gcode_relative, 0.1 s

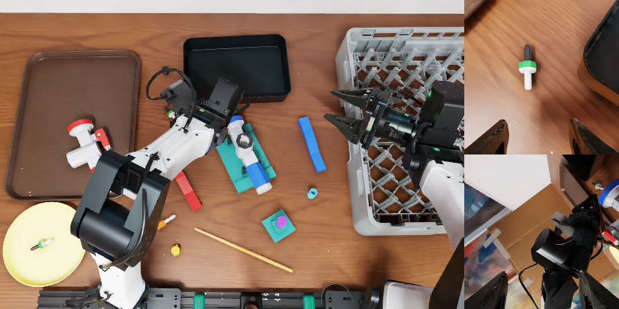R 369 -151 226, 46 87 -19, -58 13 -81, 48. L 413 152 66, 50 38 -78, 63 -78 2, 40. Camera 29 38 898, 34 1 -94, 1 -100 0

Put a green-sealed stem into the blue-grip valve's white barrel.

T1 G91 G1 X0.0 Y0.0 Z0.0 A0.0 B0.0 C0.0 S47.9
T2 G91 G1 X0.8 Y1.2 Z-3.0 A0.0 B0.2 C-0.2 S40.3
